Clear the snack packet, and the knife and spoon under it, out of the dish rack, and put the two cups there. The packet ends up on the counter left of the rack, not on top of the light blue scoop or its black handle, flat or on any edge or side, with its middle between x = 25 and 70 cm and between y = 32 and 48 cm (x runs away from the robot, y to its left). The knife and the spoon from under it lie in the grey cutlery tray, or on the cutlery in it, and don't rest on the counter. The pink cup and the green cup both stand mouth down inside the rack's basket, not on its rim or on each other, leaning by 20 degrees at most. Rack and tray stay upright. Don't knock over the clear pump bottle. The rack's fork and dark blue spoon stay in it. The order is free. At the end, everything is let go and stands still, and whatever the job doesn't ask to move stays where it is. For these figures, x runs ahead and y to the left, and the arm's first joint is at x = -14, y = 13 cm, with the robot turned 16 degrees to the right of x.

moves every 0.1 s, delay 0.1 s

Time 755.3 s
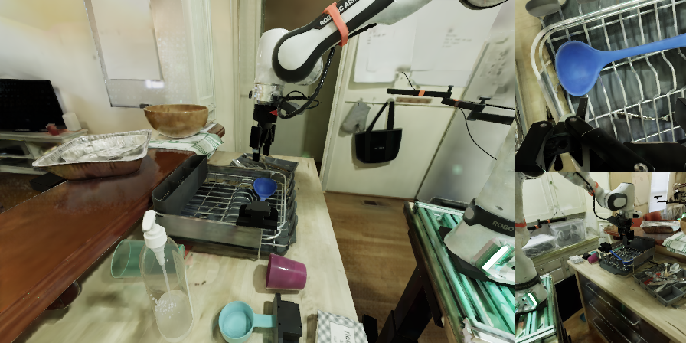C526 R504568400494599488464486408080e612456372

R495491427511478502500
R496491428510480503500
R497492428509482503500
R501494429507486504500
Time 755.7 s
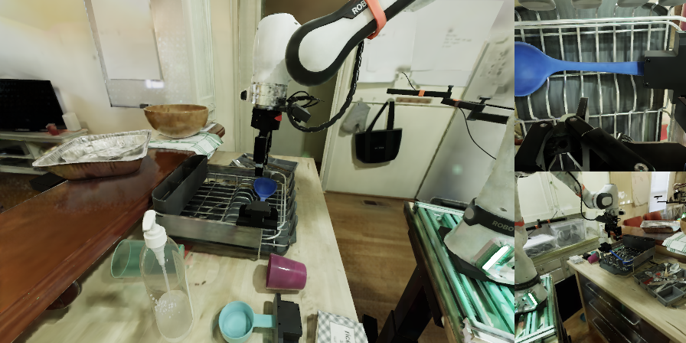C526 R504567375496600494485493401080e615452364

R505496430506489505500
R511499431505494506500
R517501431504498506500
R522503434502502507500
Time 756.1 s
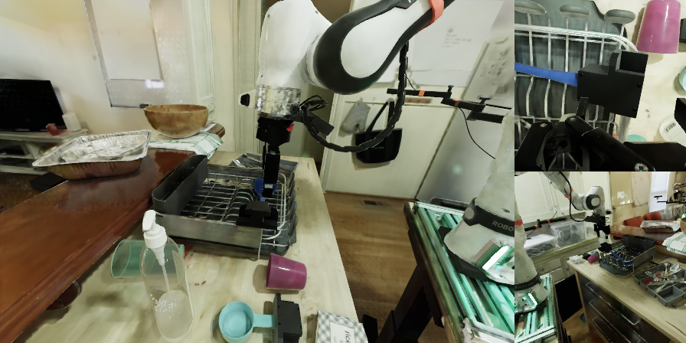C526 R507567352494600496497496400080e618450356

R525505436501504507500
R524510449500505507500
R521516460500505507500
R517522473500504506500
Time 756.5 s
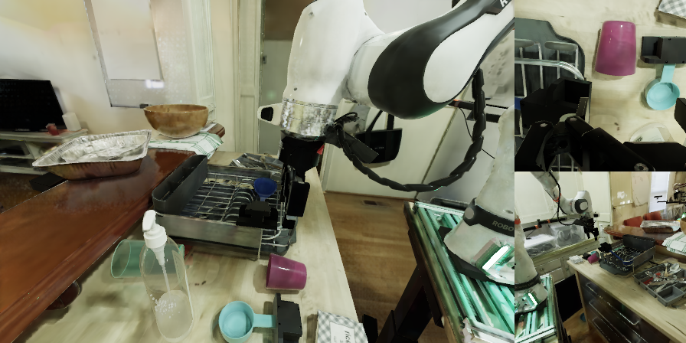C526 R516571334491600497495497400080e624447350

R514526480499504506500
R505518487500503505500
R498508492500501504500
R491500493500500504500
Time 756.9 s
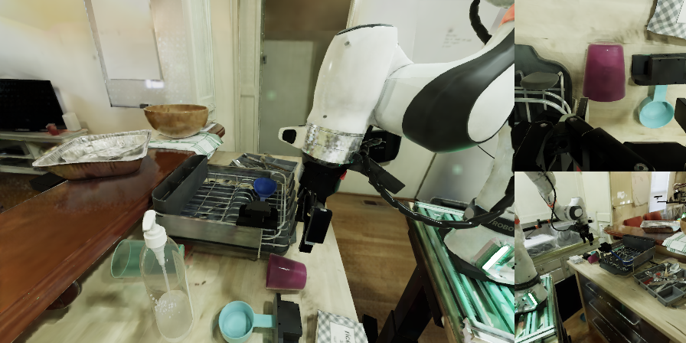C526 R523579329488599497492496400080e625447349

R488496493500500504500
R487495493500500503500
R488496493500500503500
R489496494
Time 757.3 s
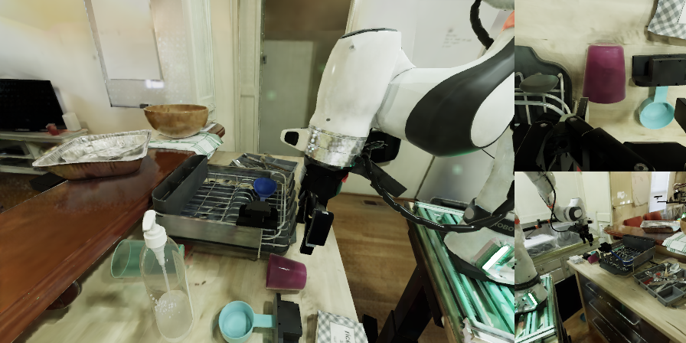C526 R523579329487599498492497400080e625447349

R491497494
R493498496
R495500498
R497502499
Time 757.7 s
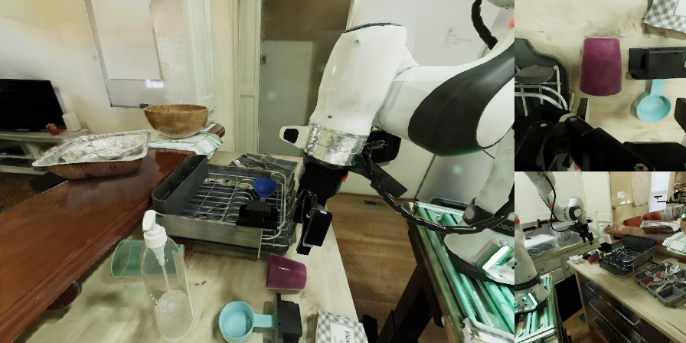C526 R521577328485599498492497400080e625447349

R499503500
R500502500
hold
hold
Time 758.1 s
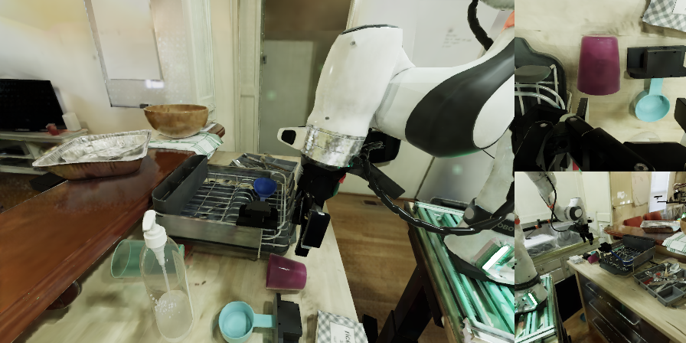C526 R520578327485599497492496400080e624447349

R501499502
R501499502
R501499502
R501499502
R501499502
R501499502
R501499502
R501499502
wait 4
R506509500498500503500
R512518500496500506500
R516527500494500509500
R521534501493500510500
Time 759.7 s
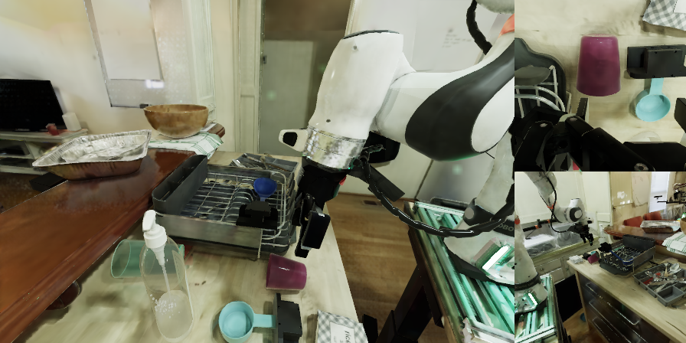C526 R521580327483598496492494401080e624447349

R521536502493500510500
R520536501493500510500
R515535502494501511500
R510535502495501512500
